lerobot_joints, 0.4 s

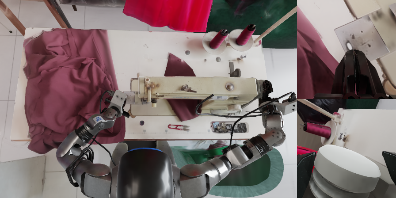R joints -33 -61 -50 45 82 55 -24, 309 -482 176, 80 -33 -50, -60 -38 -70, 82. L joints -33 52 -36 -19 -75 46 33, 291 85 12, 59 -33 -74, -44 -90 5, 0. Camera 130 28 859, 20 -6 -98, 0 -100 7
{"right_j1.pos": -32.9, "right_j2.pos": -61.0, "right_j3.pos": -50.5, "right_j4.pos": 44.6, "right_j5.pos": 82.2, "right_j6.pos": 54.6, "right_j7.pos": -24.2, "right_grip.pos": 100, "left_j1.pos": -33.0, "left_j2.pos": 51.9, "left_j3.pos": -36.3, "left_j4.pos": -18.9, "left_j5.pos": -74.9, "left_j6.pos": 45.7, "left_j7.pos": 33.3, "left_grip.pos": 0}

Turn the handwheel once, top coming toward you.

{"right_j1.pos": -25.0, "right_j2.pos": -56.9, "right_j3.pos": -55.5, "right_j4.pos": 36.6, "right_j5.pos": 85.7, "right_j6.pos": 56.9, "right_j7.pos": -33.0, "right_grip.pos": 100, "left_j1.pos": -32.0, "left_j2.pos": 52.7, "left_j3.pos": -37.6, "left_j4.pos": -17.8, "left_j5.pos": -74.9, "left_j6.pos": 47.1, "left_j7.pos": 33.6, "left_grip.pos": 0}
